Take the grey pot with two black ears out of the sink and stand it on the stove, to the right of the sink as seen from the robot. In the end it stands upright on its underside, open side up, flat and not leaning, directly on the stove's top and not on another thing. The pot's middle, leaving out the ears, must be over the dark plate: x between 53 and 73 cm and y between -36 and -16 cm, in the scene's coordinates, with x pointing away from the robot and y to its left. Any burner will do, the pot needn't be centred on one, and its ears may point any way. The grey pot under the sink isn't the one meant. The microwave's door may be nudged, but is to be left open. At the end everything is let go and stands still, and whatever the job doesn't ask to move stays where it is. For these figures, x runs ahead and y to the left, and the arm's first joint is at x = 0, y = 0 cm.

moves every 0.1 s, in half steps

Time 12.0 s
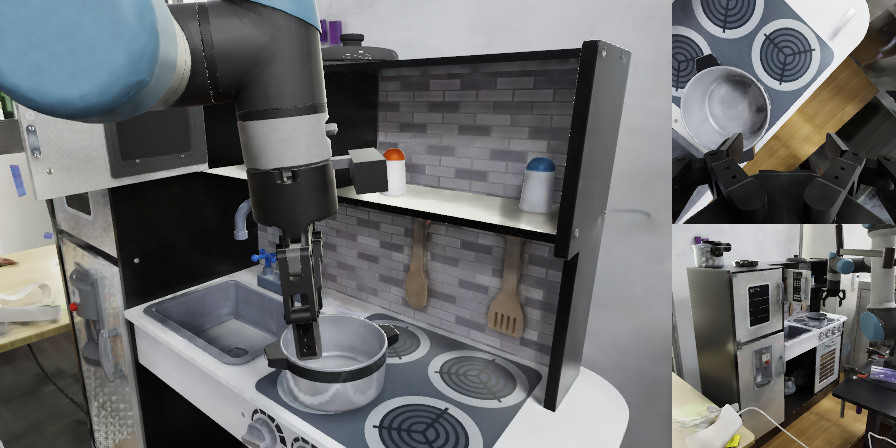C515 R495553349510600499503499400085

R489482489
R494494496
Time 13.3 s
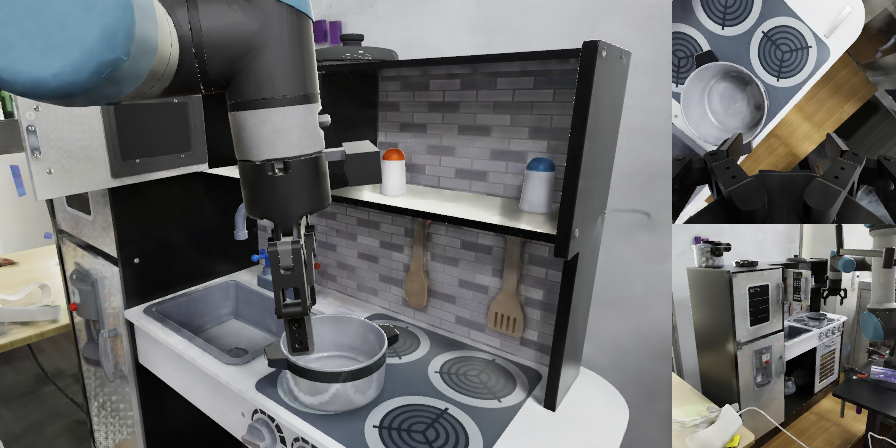C515 R493552348510600500503499400085

hold
hold
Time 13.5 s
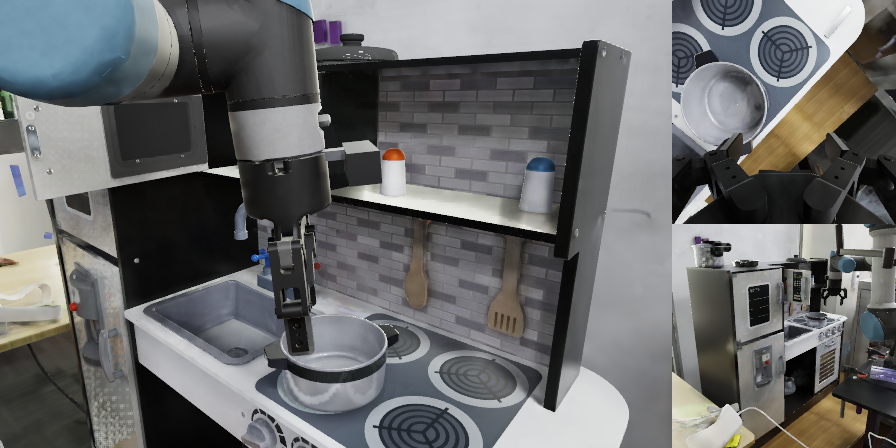C515 R493552348510600500503499400085

hold
hold
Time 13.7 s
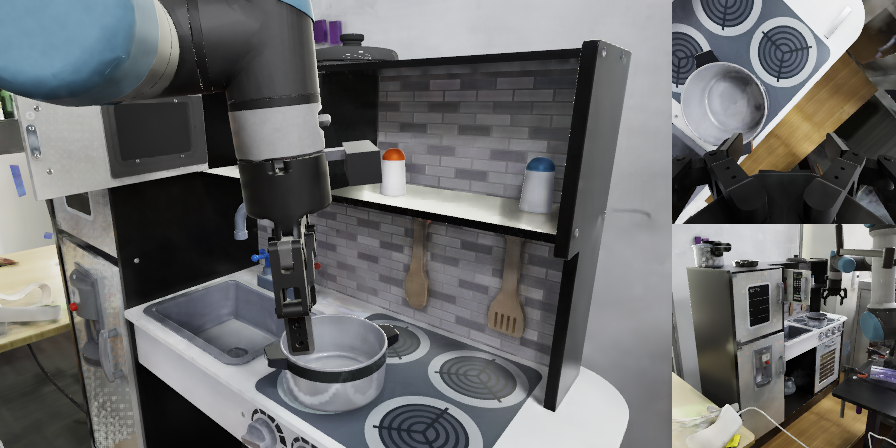C515 R494552348510600500503499400085

hold
hold
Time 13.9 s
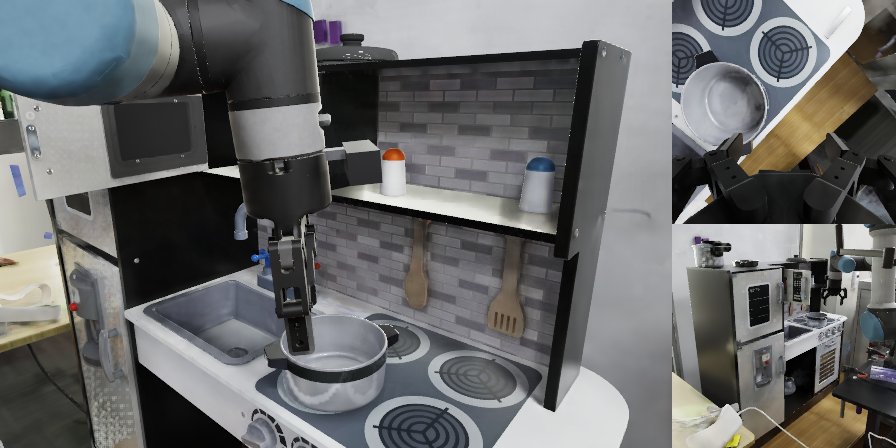C515 R494552348510600500503499400085

hold
hold
